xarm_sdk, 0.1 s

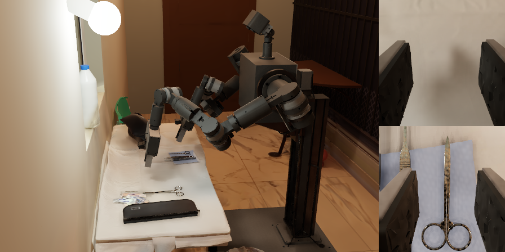R 378 -91 89, 39 0 -92, 1 -100 0, 27. L 530 164 89, 19 -11 -98, 2 -99 12, 33. Camera 526 1775 833, -10 -93 -34, -99 10 0
right.set_servo_cartesian([377.6, -90.8, 89.1, -179.9, -23.0, 0.3])
right.set_gripper_position(263)
left.set_servo_cartesian([530.1, 163.7, 89.3, 172.9, -10.5, 2.6])
left.set_gripper_position(327)

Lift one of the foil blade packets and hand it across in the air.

right.set_gripper_position(251)
left.set_servo_cartesian([558.0, 218.0, 91.7, 173.5, -14.1, -3.9])
left.set_gripper_position(326)
